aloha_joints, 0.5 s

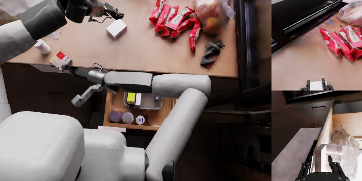R joints 77 32 -108 -112 -11 12 -3, 346 178 25, 28 91 -30, 19 25 95, 41. L joints -98 19 98 -70 -110 45 14, 616 -45 95, 50 -42 -76, -65 -76 0, 32. Camera 108 -161 759, 22 2 -98, 7 -100 0
[-1.707, 0.324, 1.705, -1.230, -1.921, 0.784, 0.251, 0.45, 1.343, 0.553, -1.893, -1.959, -0.192, 0.205, -0.045, 0.59]

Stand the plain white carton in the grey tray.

[-1.704, 0.180, 1.713, -1.037, -1.877, 0.790, 0.174, 0.43, 1.343, 0.553, -1.893, -1.960, -0.192, 0.205, -0.045, 0.58]
